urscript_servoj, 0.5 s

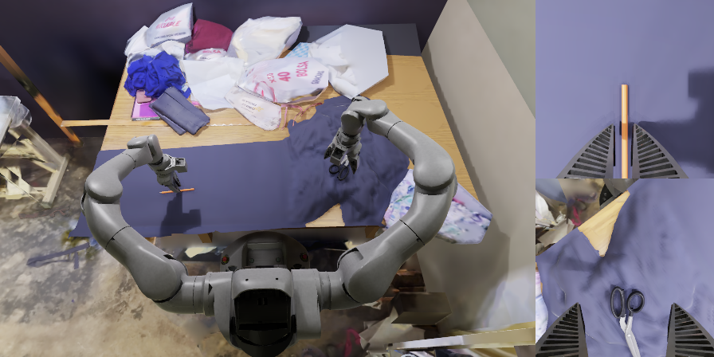R joints 45 -50 -142 -88 9 28 67, 539 -316 208, 8 -6 -99, 57 82 0, 118. L joints -22 51 141 -75 -36 12 -56, 542 381 35, 1 -8 -100, -100 -9 0, 23. Camera -133 -15 1285, 49 -1 -87, -2 -100 -1
servoj([0.7771, -0.8707, -2.4720, -1.5381, 0.1551, 0.4937, 1.1618]) # right
rq_move(4) # right
servoj([-0.3875, 0.8897, 2.4542, -1.3023, -0.6363, 0.2042, -0.9743]) # left
rq_move(206) # left

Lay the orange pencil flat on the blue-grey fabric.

rq_move(0) # right
servoj([-0.3586, 0.8805, 2.4472, -1.2899, -0.6421, 0.2023, -0.9567]) # left
rq_move(207) # left
